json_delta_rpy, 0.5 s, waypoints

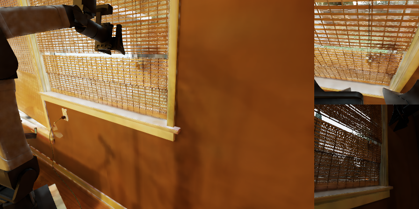R 431 203 386, 90 35 -27, 36 -93 0, 73. Camera 44 -451 398, 66 67 -32, 71 -70 0

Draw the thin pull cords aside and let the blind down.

{"done": true}
